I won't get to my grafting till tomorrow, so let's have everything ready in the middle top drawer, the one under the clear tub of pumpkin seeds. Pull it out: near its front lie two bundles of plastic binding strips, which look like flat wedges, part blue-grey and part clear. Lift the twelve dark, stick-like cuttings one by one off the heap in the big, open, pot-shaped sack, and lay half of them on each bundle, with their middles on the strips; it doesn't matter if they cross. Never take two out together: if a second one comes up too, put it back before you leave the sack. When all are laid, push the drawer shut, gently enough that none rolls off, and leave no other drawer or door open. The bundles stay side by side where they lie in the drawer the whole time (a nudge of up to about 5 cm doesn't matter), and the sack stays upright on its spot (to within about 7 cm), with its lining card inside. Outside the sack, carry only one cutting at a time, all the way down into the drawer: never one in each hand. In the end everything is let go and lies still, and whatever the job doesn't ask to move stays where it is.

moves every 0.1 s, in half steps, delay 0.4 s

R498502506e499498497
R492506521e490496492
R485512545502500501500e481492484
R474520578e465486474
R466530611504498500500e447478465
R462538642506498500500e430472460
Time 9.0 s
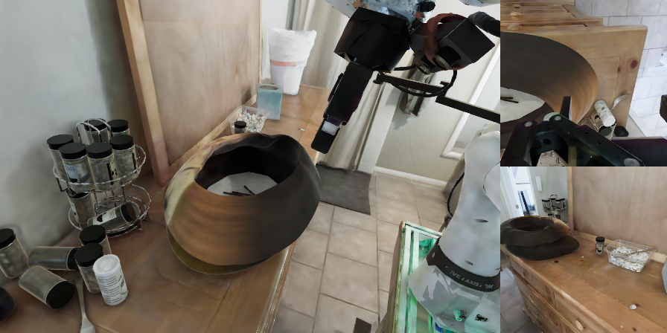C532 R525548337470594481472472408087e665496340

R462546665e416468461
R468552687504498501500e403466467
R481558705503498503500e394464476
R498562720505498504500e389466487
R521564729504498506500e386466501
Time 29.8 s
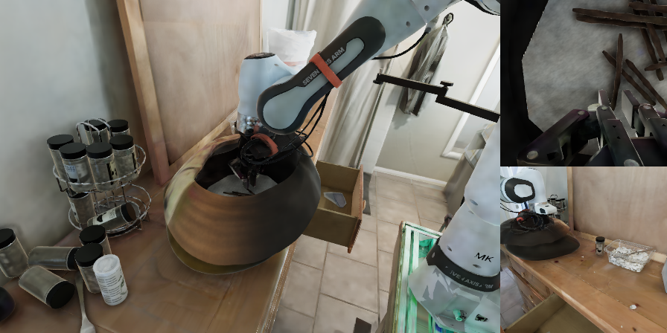C532 R506620414500600500419500442019e597489374

R492522505
R492518505
R492516505
R492516505500504500480
R492516505500504500480
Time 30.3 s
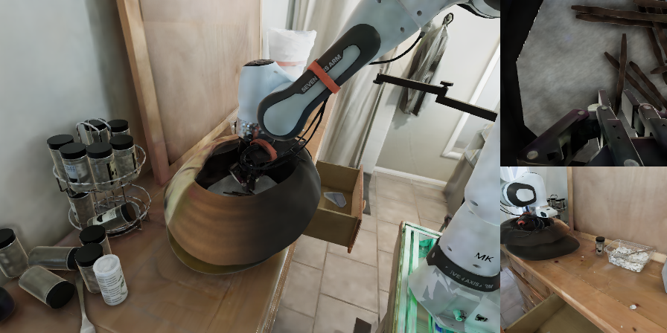C532 R505624415500600500419500442019e596490376

R492516503498502499484
R493516502498500499494
R494516500498500499495
R494516500498500499495
R494516500
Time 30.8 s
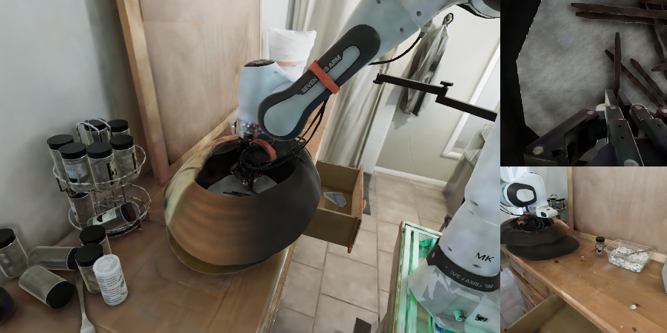C532 R505624415500600500418500443005e596490376

R494516500
R494516500
R494516500
R494498500
R494482500
R494464500
R494448500
R500416496
R507390492
R516366487
R522354481497496497495
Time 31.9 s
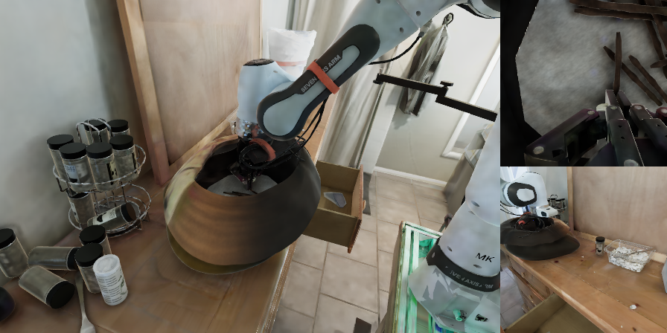C532 R504623416499600501418500443005e596490376

R525374480496494499495
R528398479494494498495
R523436479494494498495
R520464482493494497495
R515480484493494497495
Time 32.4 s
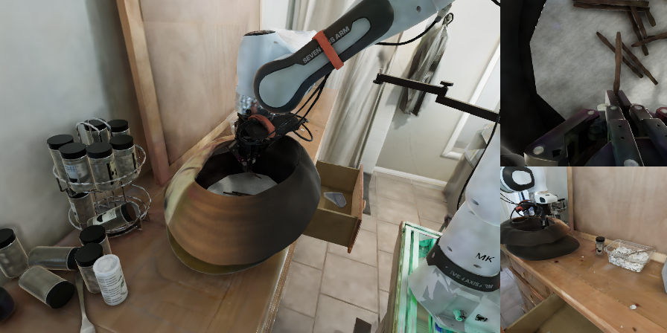C532 R504606417499600502416500445005e600487369

R515488484493494497495
R512488485493494497495
R512488485493496497495
R509486488494496498495
R505486491
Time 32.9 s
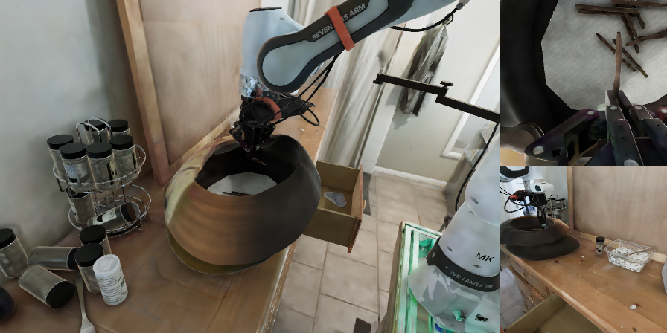C532 R505598417498600503417500445005e605485363

R502488494
R501492498
hold
hold
R499504502
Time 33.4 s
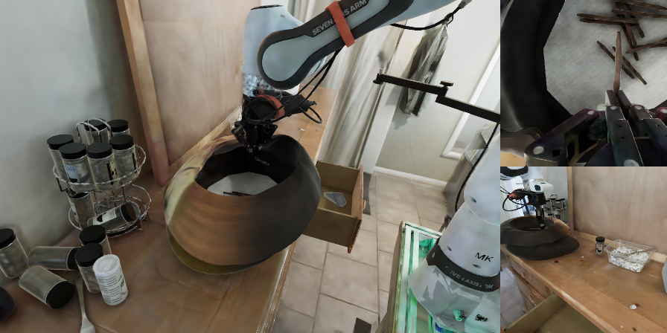C532 R507597415500600499418499443005e605485363

R497504501
R497504501
R497504501
R497504501
R497504501
R497504501
R497504501
R499480502
R502454505
R515412521
R529376535
R559378570502498501495
R585392597501494503495
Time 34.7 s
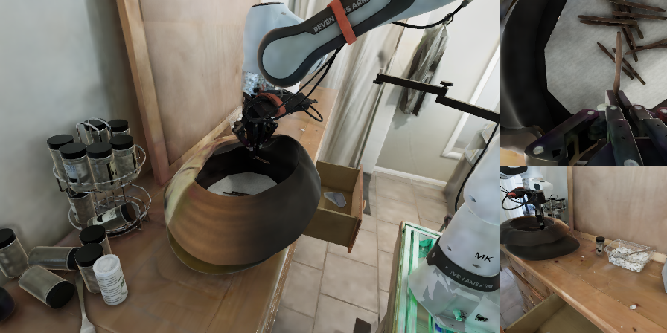C532 R507595415500600499418500443005e606484362

R605438618501492503495
R615476628499492502495
R615500628499492502495
R614512628499492502495
R610516626499492502495
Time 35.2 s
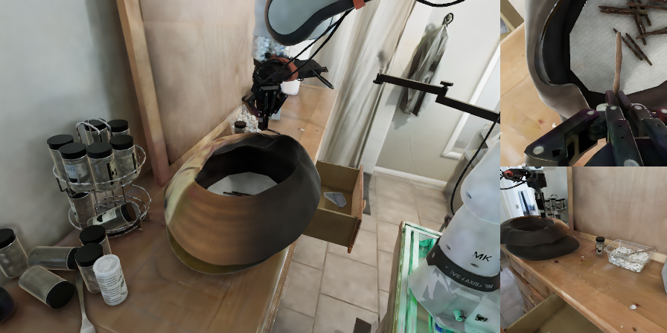C532 R514578426500600500419500442005e610483358

R607518629499490502495
R602518634501490503495
R600516642503490503495
R601524644503490503495
R603532643506490502495
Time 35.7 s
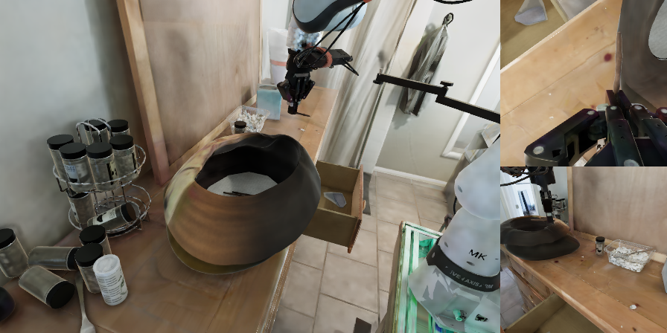C532 R537577451499600498421498438005e613483362

R606552636506488502495
R610566626506488500495
R611588607507486498495
R610604592508486497495
R605622566507484494495
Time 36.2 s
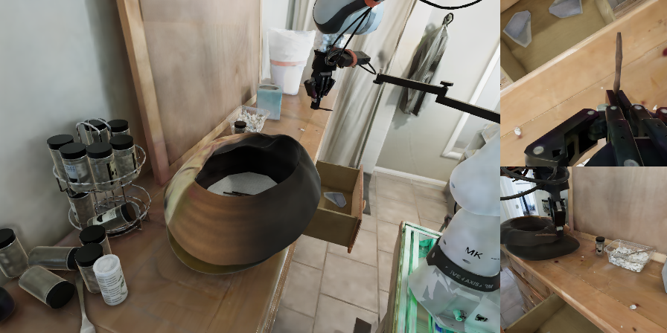C532 R558581474497600496425495434005e614485372

R600634545507484494495
R593646525507484494495
R587652512508484495495
R577658506508486495495
R568662503508486495495
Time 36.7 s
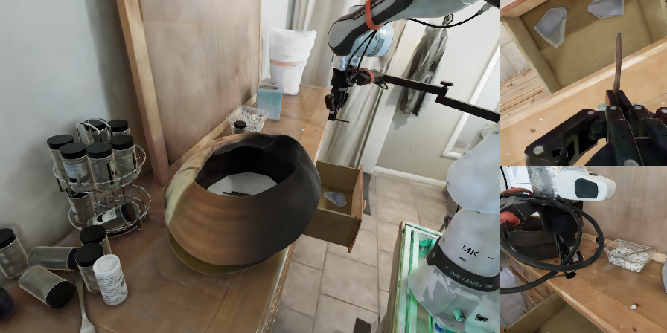C532 R580598490497600496430495429005e615489385

R555666502508490495495
R545670505508492497495
R531674508508494497495
R524676511508496497495
R515676512508496497495
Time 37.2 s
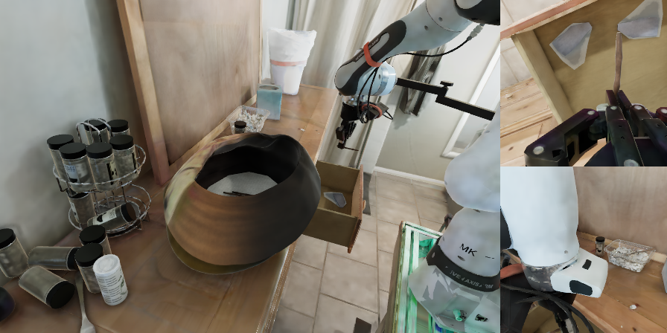C532 R595628491498600496435496424005e616495397

R509674516508496497495
R505656521508496497495
R503638527508494497495
R502606529508494497495
R502582529508494497495
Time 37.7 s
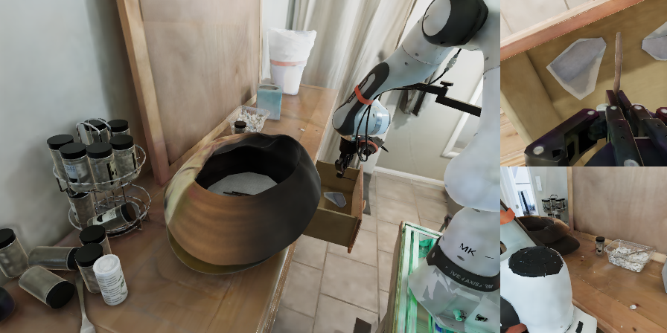C532 R600660489498600496435496424005e616509413

R503556527508494495495
R503538525508494495495
R502520522508494495495
R503508520508494495495
R502502518508496495495
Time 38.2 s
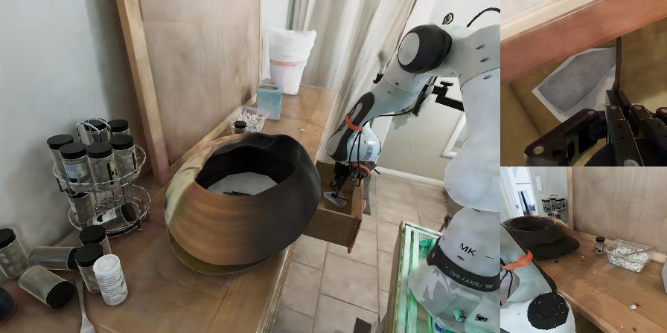C532 R600684489498600496435495424005e614525425

R502498516508496495495
R502500511506496496495
R500500504
hold
hold
